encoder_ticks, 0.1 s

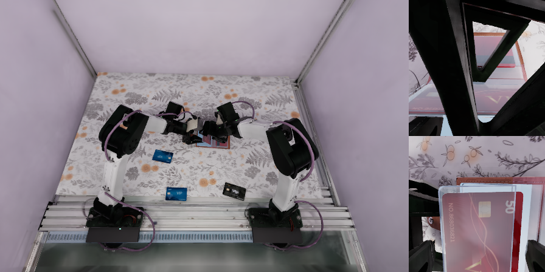R joints 29 110 62 -10 -20 42, 359 -45 36, 27 53 -80, -5 -82 -56, 72. L joints -26 129 71 6 56 47, 362 -24 24, -4 -89 -44, -100 5 1, 58. Camera -110 4 850, 49 -4 -87, 0 -100 4
2379,3301,2750,1931,1818,2521,72,1750,3516,2850,2117,2680,2581,58

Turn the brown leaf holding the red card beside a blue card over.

2362,3230,2730,1873,1819,2497,75,1756,3519,2851,2101,2688,2594,58
